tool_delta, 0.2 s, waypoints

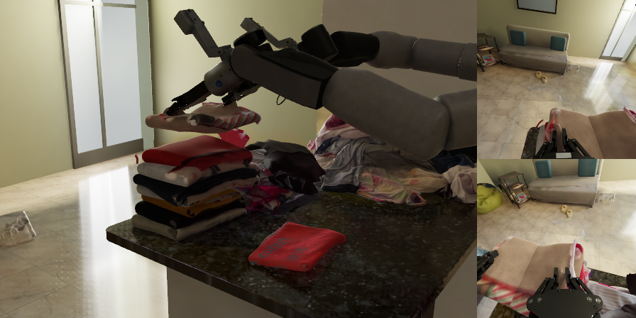R -25 158 1178, -81 54 23, 36 16 92, 13. L -142 164 1033, -67 49 55, 57 -12 81, 10. Camera 443, 0 26 97, 100 0 0

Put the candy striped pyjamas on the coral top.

R501500499500500500487 L504498498501501500490
